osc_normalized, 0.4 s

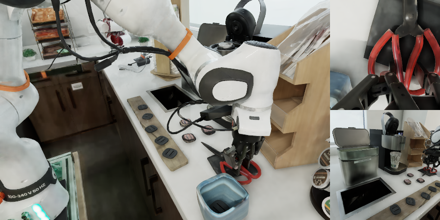R 550 -230 26, -4 0 -100, 99 12 -4, 31. Camera 206 -551 478, 32 81 -49, 91 -42 -9

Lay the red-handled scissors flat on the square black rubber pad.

[-0.002, 0.000, 0.002, 0.003, -0.004, -0.003, 0.99]
